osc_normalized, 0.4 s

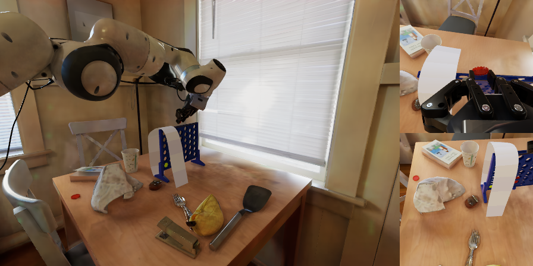R 789 233 276, 1 71 -71, 99 7 8, 30. Camera 174 -503 434, 70 68 -23, 70 -71 0

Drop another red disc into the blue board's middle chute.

[0.000, -0.001, -0.003, 0.000, 0.000, 0.000, 1.00]
